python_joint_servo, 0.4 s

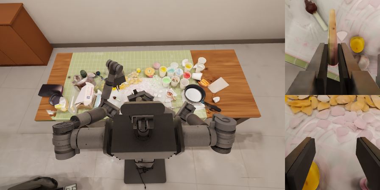R joints 138 -102 -147 -85 2 84 43, 472 72 106, 71 23 -67, 34 -94 2, 36. L joints -126 -113 116 -95 -2 138 -63, 474 205 185, -4 -2 -100, 46 -89 0, 8. Camera -170 -6 1255, 48 1 -88, -2 -100 -2
right.servo_j([2.410, -1.779, -2.562, -1.476, 0.038, 1.463, 0.742])
right.gripper.move(0.036)
left.servo_j([-2.191, -1.964, 2.031, -1.664, -0.030, 2.401, -1.097])
left.gripper.move(0.008)

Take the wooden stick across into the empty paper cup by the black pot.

right.servo_j([2.330, -1.885, -2.719, -1.419, -0.312, 1.162, 0.919])
left.gripper.move(0.005)
